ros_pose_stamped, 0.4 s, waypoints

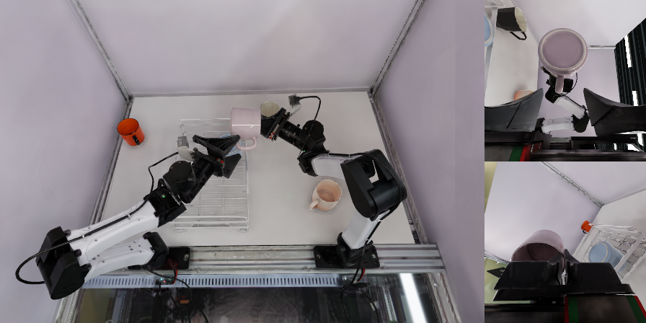R 363 -11 271, 52 83 19, 49 -11 -86, 5. L 248 42 308, 85 -53 -1, 1 -1 100, 88. Camera -180 -4 953, 51 3 -86, 0 -100 -4
right_pose: {position: {x: 0.3634, y: -0.0114, z: 0.2710}, orientation: {x: -0.635, y: 0.021, z: -0.387, w: 0.668}}
right_gripper: {position: 0.0045}
left_pose: {position: {x: 0.2475, y: 0.0418, z: 0.3084}, orientation: {x: 0.623, y: 0.344, z: 0.339, w: 0.615}}
left_gripper: {position: 0.0879}

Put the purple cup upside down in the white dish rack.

right_pose: {position: {x: 0.3639, y: -0.0117, z: 0.2688}, orientation: {x: -0.639, y: 0.025, z: -0.385, w: 0.665}}
right_gripper: {position: 0.0000}
left_pose: {position: {x: 0.2923, y: 0.0154, z: 0.3003}, orientation: {x: 0.620, y: 0.303, z: 0.371, w: 0.622}}
left_gripper: {position: 0.0882}
